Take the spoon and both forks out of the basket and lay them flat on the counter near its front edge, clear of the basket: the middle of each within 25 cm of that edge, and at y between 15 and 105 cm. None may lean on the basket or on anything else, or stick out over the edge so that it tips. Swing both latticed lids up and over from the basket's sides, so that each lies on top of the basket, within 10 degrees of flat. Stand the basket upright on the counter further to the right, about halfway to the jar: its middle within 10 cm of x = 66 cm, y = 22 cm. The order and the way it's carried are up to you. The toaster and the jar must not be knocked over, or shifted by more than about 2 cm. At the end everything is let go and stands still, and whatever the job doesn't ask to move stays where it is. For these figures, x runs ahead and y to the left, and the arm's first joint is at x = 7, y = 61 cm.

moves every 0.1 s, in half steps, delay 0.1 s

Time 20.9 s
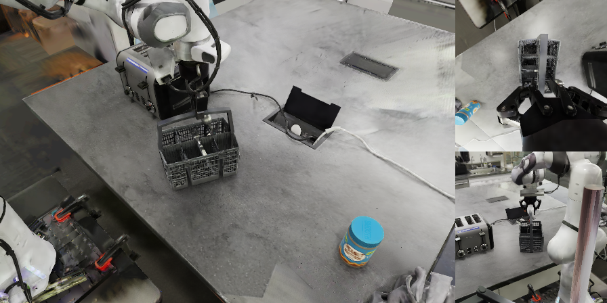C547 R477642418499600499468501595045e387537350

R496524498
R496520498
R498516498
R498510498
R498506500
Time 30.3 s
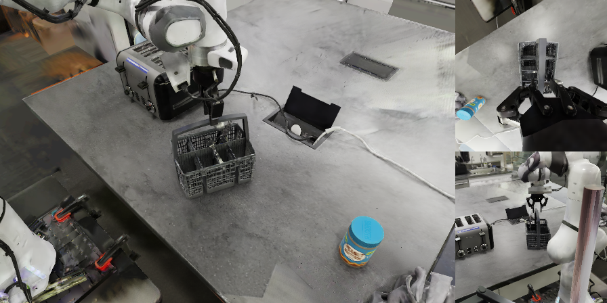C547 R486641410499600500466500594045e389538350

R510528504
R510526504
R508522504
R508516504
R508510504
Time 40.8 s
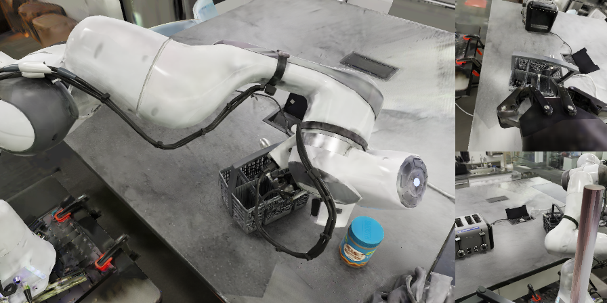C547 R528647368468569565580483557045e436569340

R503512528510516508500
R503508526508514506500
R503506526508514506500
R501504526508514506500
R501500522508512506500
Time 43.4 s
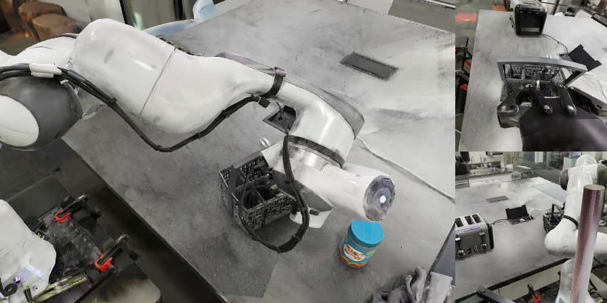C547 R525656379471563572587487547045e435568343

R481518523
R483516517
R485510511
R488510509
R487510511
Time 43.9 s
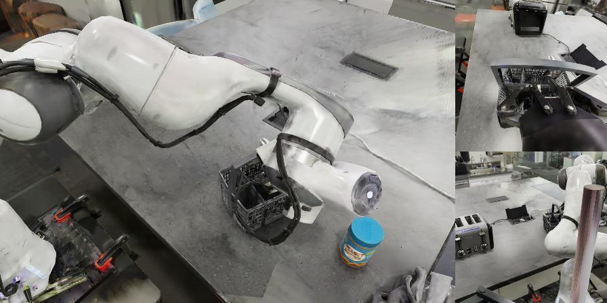C547 R524658383471563572588488546045e435567344

R487512513
R487514515
R489512511
R492508506
R492504502
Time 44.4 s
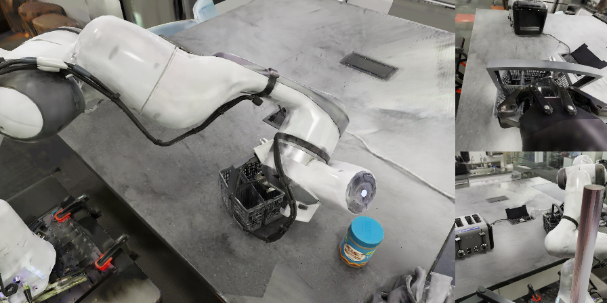C547 R523660385471563572588488546045e434567345

R494502500
R494502500500498496460
R494502500500498496460
R494502500500498496460
R494502500500500498468
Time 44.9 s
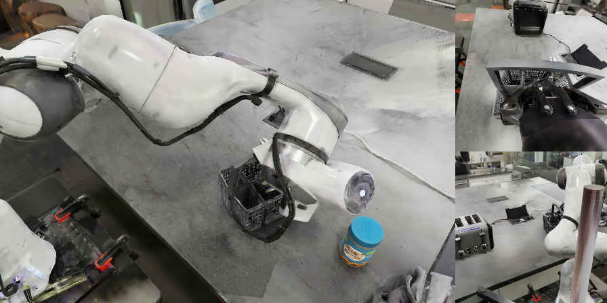C547 R522660385471563572587486547024e434566345

R496502500500500498476
R498502500500500500476
R498502500500500500476
hold
hold
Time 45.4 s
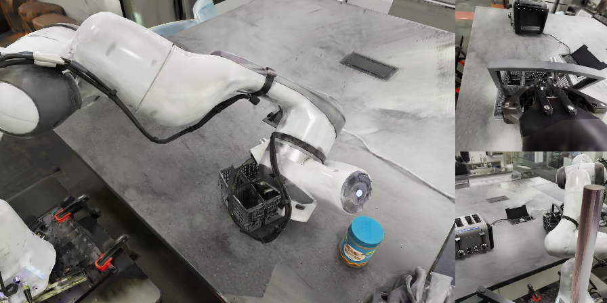C547 R522660385472563572587486547024e434566345

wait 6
R504490496514500509490
R506480492527500515490
R513468481541500522490
R526464469547498524490
R534446458551498525490
R540430452549496524490
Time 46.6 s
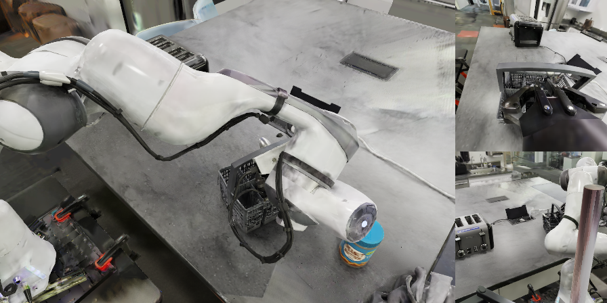C547 R521654383467543584590486542024e437571340

R536398458537496520490
R530372463523496515490
R524352469512494509490
R517340473506494506490
R496368456494496502490
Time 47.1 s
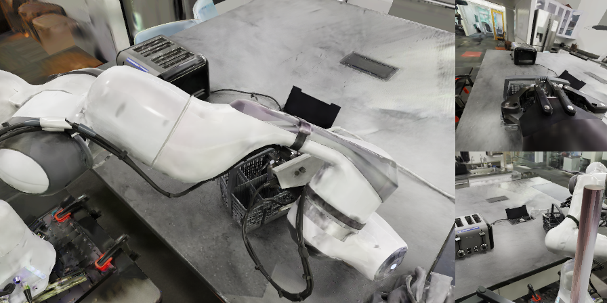C547 R525634377464526590590485540024e440576331

R477400437482498497490
R471438438482498497490
R449472441472498495490
R428498448464498490490
R412520456457498484490
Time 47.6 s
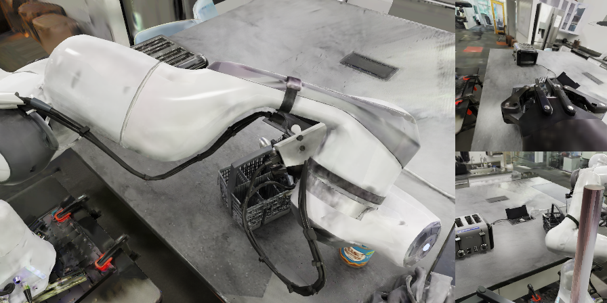C547 R523622369465536587589485542024e435568330

R404528465451498478490
R399532473451500476490
R395536477451500476490
R395544477451500476490
R397550477453498476490
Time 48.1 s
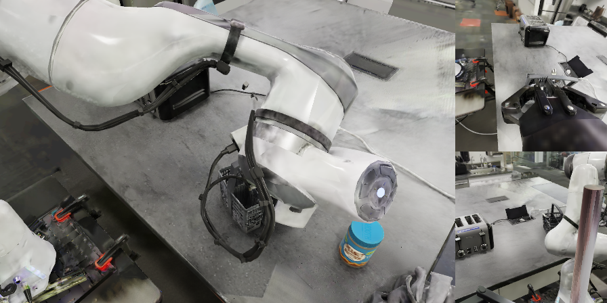C547 R508630363473567569587487547024e416549336

R403554477453498476490
R409556477453498474490
R415558478451500474490
R421558480451502474490
R427558484451502474490
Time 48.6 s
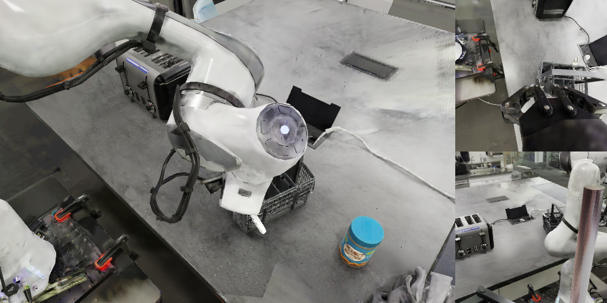C547 R494644359484588545584488553024e395539337

R435558485451502474490
R443560485451502474490
R451560486453502474490
R459562488453502472490
R467564488453502472490
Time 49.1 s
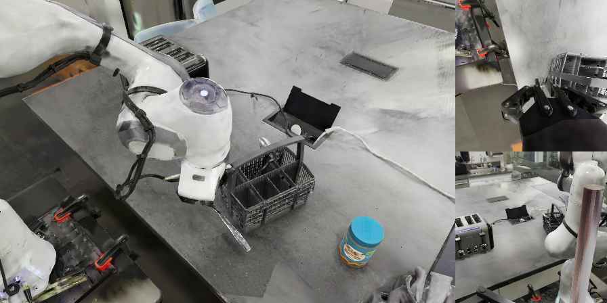C547 R482660357498599515582493556024e382535337

R474566491453502472490
R480568491453502472490
R491570490463502476490
R501576490475504483490
R511574489483504487490
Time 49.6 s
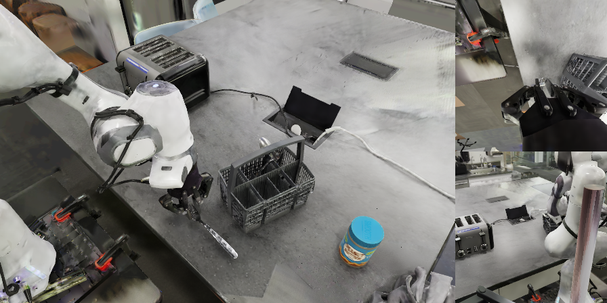C547 R474675357514598488581496559024e382535339

R523556489488504491490
R528548491494504496490
R530542494
R534538494
R536534494
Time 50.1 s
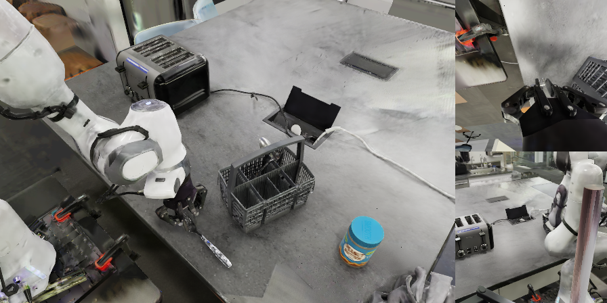C547 R472685356515598485581496558024e390537341

R538526494
R538520494
R538518494
R538516492496502496490
R538518492
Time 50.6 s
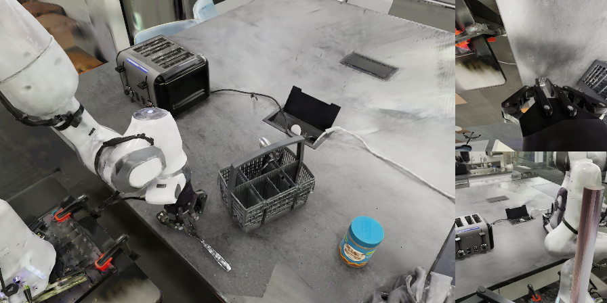C547 R472689357515598485581497558024e395538342

R538518492
R538514494
R538508494
R538504494
R538500494498500494514
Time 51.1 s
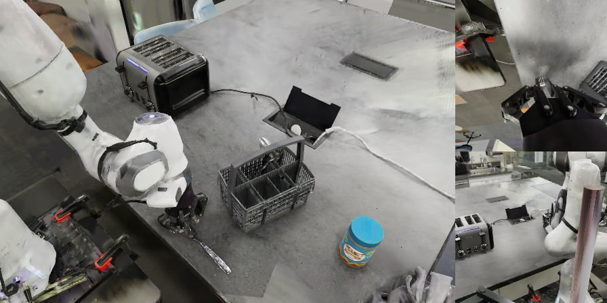C547 R472692356515598484581497558024e398539342

R536500494498500494512
R536500494498502496512
R530500496498502498506
R520502495
R510504497
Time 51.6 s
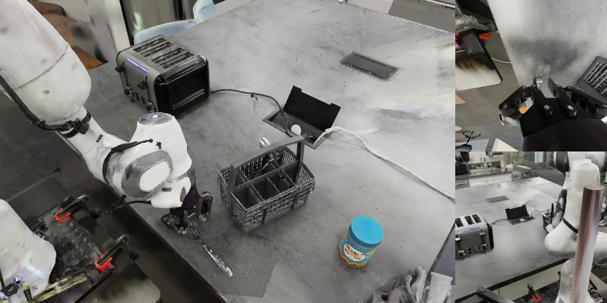C547 R476692356517597484582495558036e400540343

hold
hold
R496498502
R494496502
R494496500
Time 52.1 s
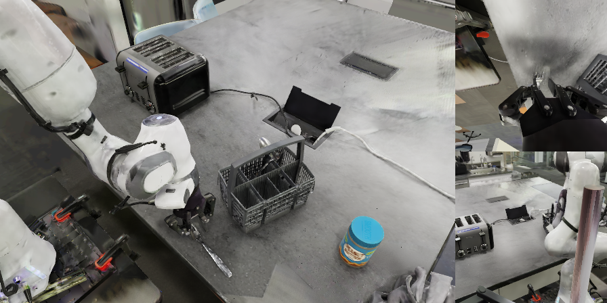C547 R477692356517597484582495558036e401541343

R494496498
R496496498
R496496498
R496496498
R498496498
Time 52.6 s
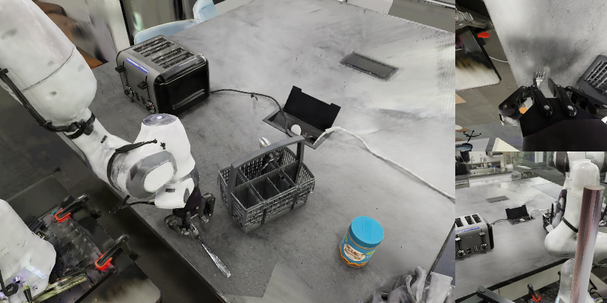C547 R477693356516597483582496558036e401541343

R498496500
R498496500
R498496500
R498496500
R498496500
R496498500
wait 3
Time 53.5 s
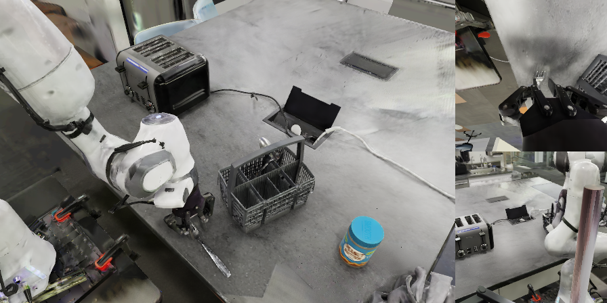C547 R477692356516597483582496558036e400540343

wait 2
R504454506
R505408514
R510370531506498504500
R512348545512496507500
R517350561515494511505
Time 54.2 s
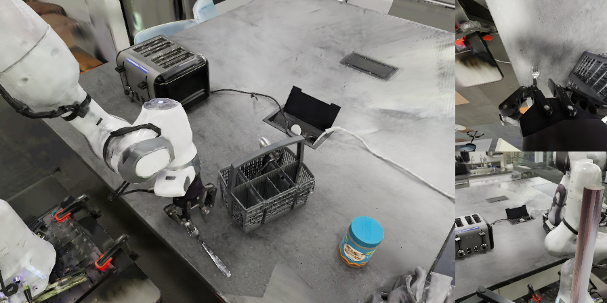C547 R478678359514598485583496555036e390537341

R524358575515494513505
R540376590517494515507
R553390599517494515500
R571406606517494517507
R583418608517494517500
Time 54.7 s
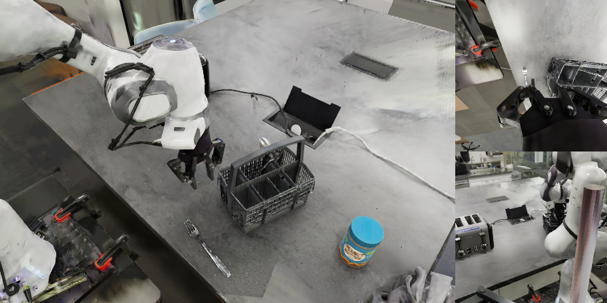C547 R483652373508600496583496555046e379535340

R589440601517494517507
R594462591515494517500
R594478581513496517500
R577496560507496512500
R583500558507496512500
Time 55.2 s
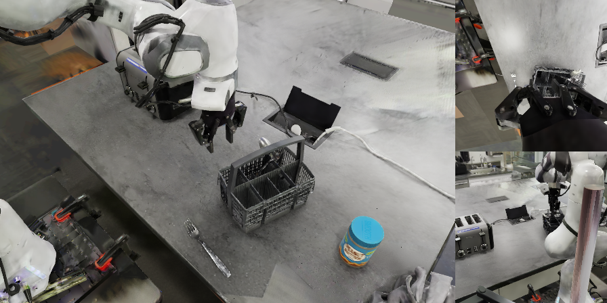C547 R494640387501600504583497555053e388537344

R587502560509496512500
R597496567511496513500
R583502554509496510500
R590512551509496510505
R598520549509496510505
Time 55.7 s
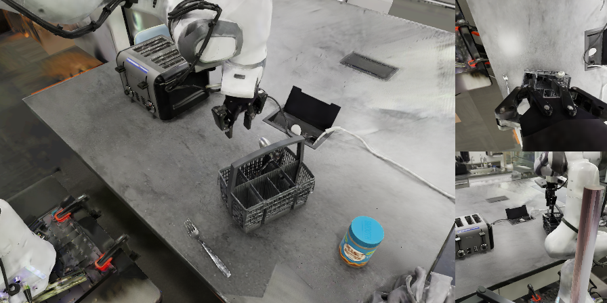C547 R504637395496600509583498555053e399540348

R604524547511496511500
R594524539510496508500
R583538530506498506500
R571546524504498506500
R561548521504498504500
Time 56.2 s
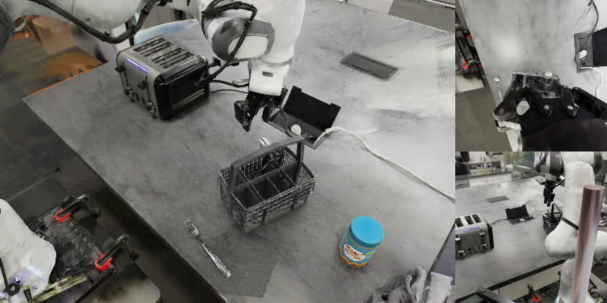C547 R516639402492599513583499555058e411547352

R553546517
R547542514
R544536510
R542534510
R540534510
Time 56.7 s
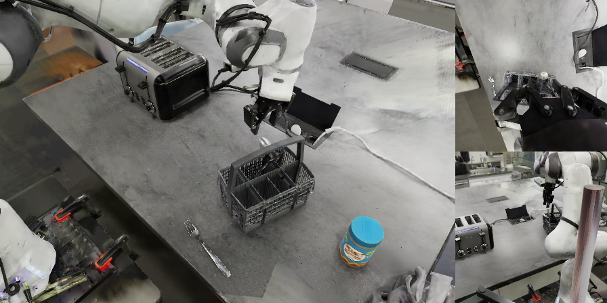C547 R520643404491599514583500555058e416551355

R538534510
R536534508
R532530508
R530526505
R526524505
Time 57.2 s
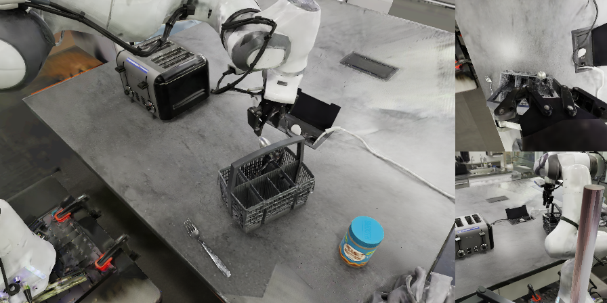C547 R522645405491599514583500555058e418553355

R524522503
R524522503
R524522503
R520520503
R514516503
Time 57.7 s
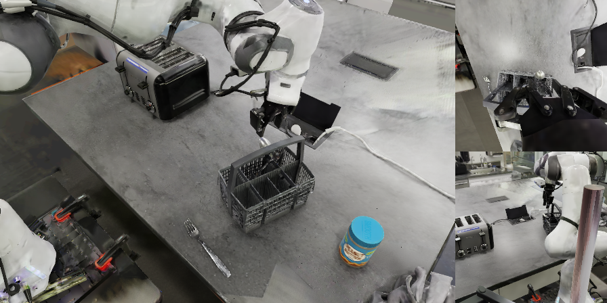C547 R524646405491598515583499556058e420554356

R508508502
hold
R498494502
R496494500
R494496500
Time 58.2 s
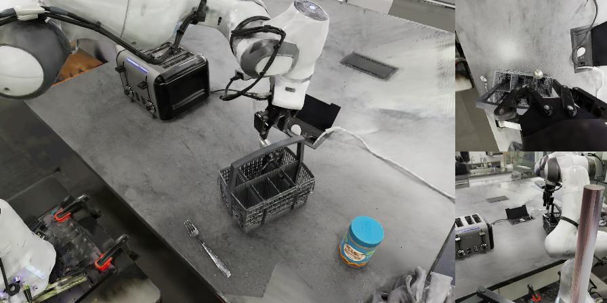C547 R526648405490598515583500556058e422557357

R494498500
R494498500
R494498498
R494498498
R494498498
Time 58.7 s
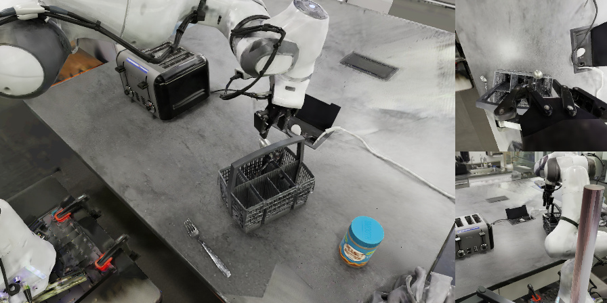C547 R526648405490598515583500556058e422556357

R494498498
R494498498
R494498498
R494498498
R496500498
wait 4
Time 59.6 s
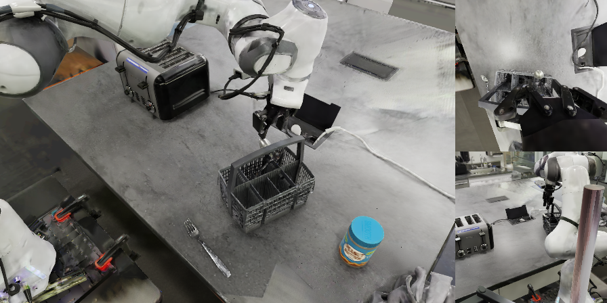C547 R525648405490598515583500556058e421556357

hold
R498524508
R493542512
R493550514
R497554512
R501550512
R505544510
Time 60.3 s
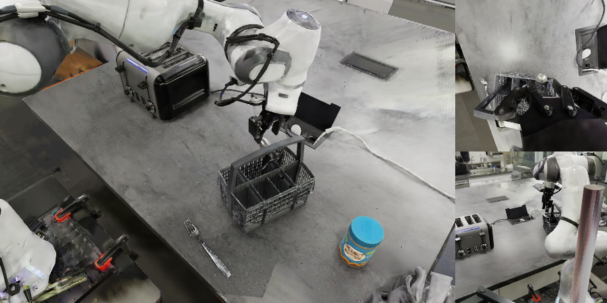C547 R522654406489598514582501557058e421556357

R509540510
R512534509
R514532509
R513530511
R513530511
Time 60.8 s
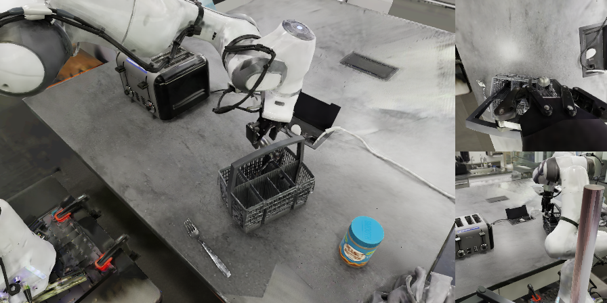C547 R521659407489598514583501556058e422556358

R513530511
R514524509
R514520509
R514514509
R516512509
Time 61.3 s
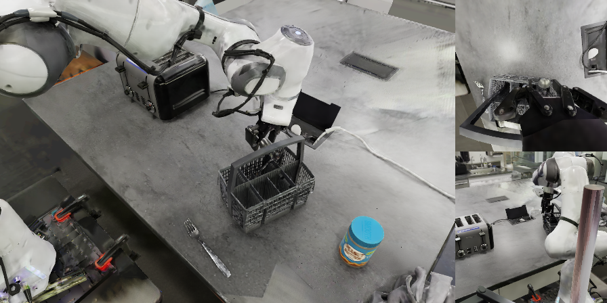C547 R521661407489598514583501556058e422557358

R516512509500500498460
R516512507500500498460
R514512507500500498460
R512508505500500500460
R508506502500500500464
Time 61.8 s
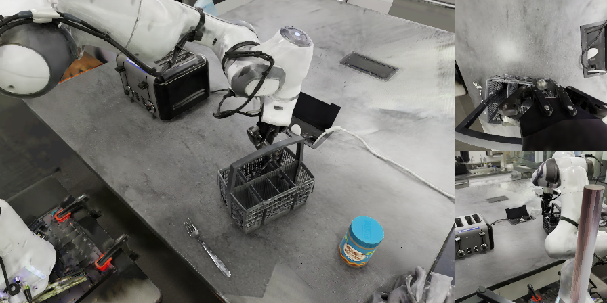C547 R522662408490598515583500556036e423558358

R506504502500500502465
R502504500500500502465
R500502500500500502465
hold
R498502498
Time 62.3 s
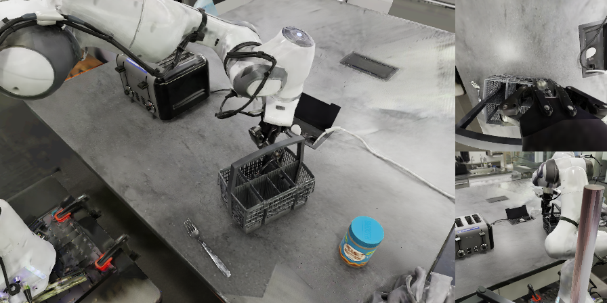C547 R523662408491598515583499556036e423558359

R496502498
R496502498
R496502498
R496502498
R496502498
R496502498
R496502498
R496502498
R496502498
R496502498
R481468511
R467434522
R452400534
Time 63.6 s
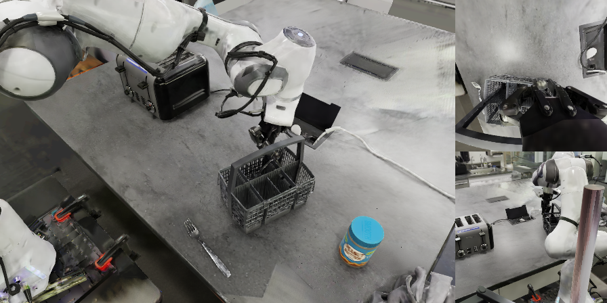C547 R523662408489598515583501556036e423558359

R446370543
R442352545
R440348541
R432360543500502494490
R421372548500502494490
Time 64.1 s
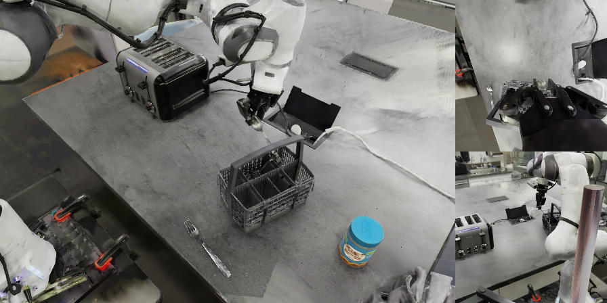C547 R513641418488598515582502557036e414551359

R410406538
R397436523
R389458508
R414470496498504496490
R415478484493502490490
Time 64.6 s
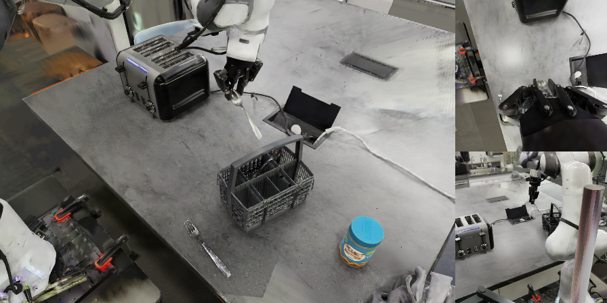C547 R497631425486598515582503558035e404545357

R413486476489500481490
R403492471485498477490
R423490476489498477490
R421492470485496473490
R420498462482494469490
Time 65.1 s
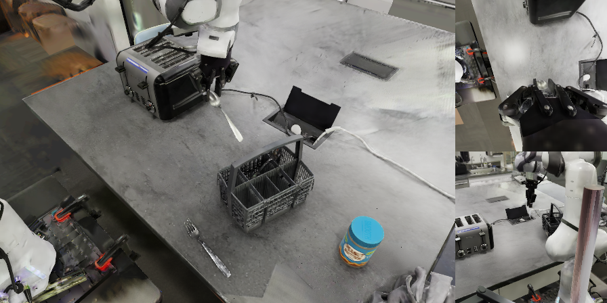C547 R484632423490599508581503559035e393539353

R412504458478492467490
R406512457478490465490
R406514455478488463490
R408518451478488463490
R412522450478488463490
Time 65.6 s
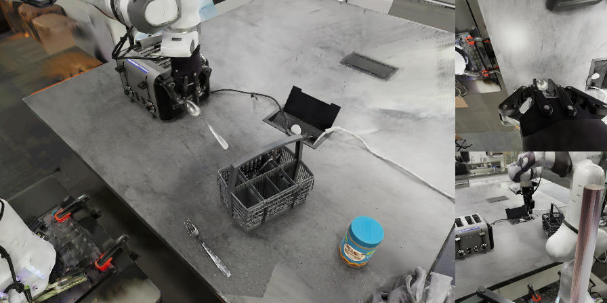C547 R468637417504599491577503563035e381536347

R418528450480488463490
R422530450480486463490
R428536452480486463490
R432540453480486463490
R436544457480484463490
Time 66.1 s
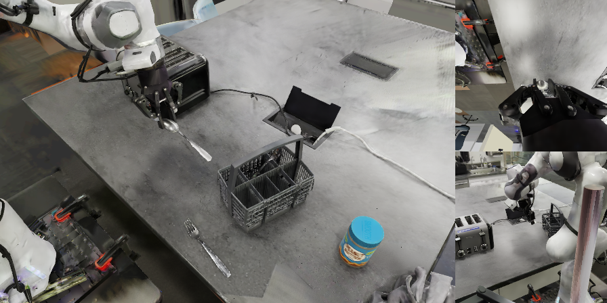C547 R454647409520594474573503568035e371534343

R444550459482484463490
R450554461482482465490
R456558464482482465490
R464562468482482467490
R469570474482482467490
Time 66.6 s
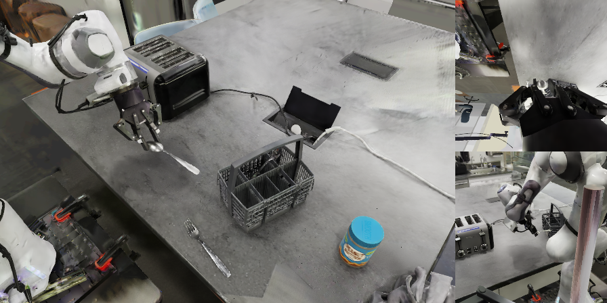C547 R444659400538584461569502573035e369535345

R473578481482482469490
R481588487487486477490
R489592489491488484490
R496588492493490488490
R500570496496492492490
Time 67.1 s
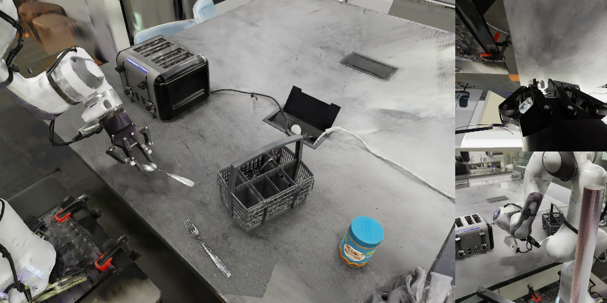C547 R439675396551573455564502577035e377536353

R502560502500494494490
R506548508502494496490
R509540510502494496490
R509534510504494496490
R509528512504494496490
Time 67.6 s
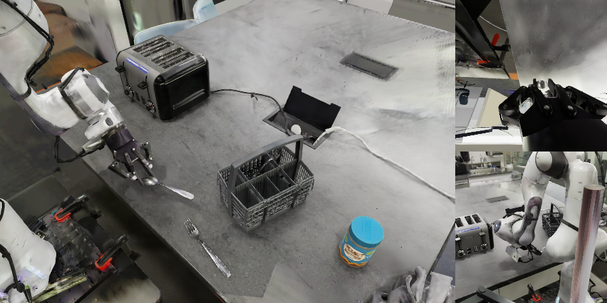C547 R439686394552572454564503577035e387539361

R507522512504494496490
R507518512504494498490
R507518512504494498490
R507516512504494498490
R505518512504494496490
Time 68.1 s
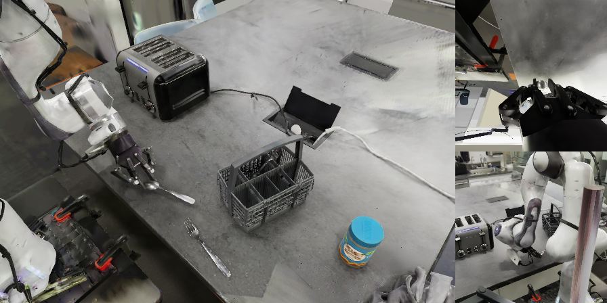C547 R439690394552572454564503577035e391542364

R505512512504492496490
R503508512504492498490
R503502512504492498490
R505496514504494498520
R505494514504492496520
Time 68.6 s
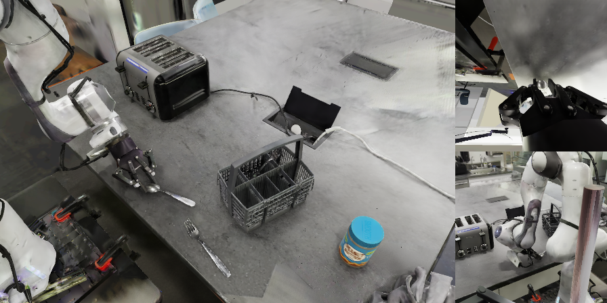C547 R439692394552572454564503577035e393543366

R505494512504492496520
R501496510504494498513
R498498506504496498505
R496498504
R494498504
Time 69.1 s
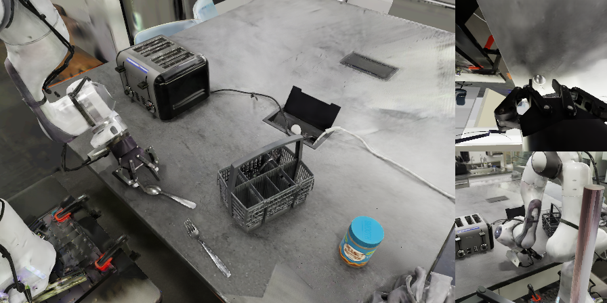C547 R440692395554571456562501578055e393543366

R494498500
R496498498
R498496496
R500496496
R500496498
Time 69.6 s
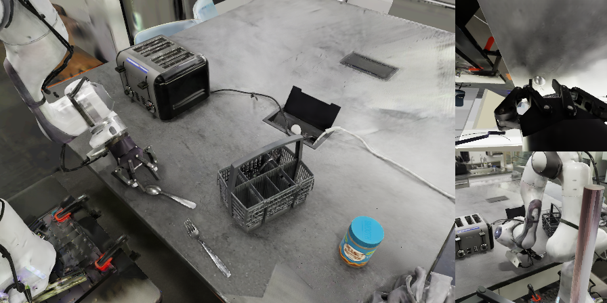C547 R440692396555572457562500579055e393543365

R502496498
hold
hold
hold
hold
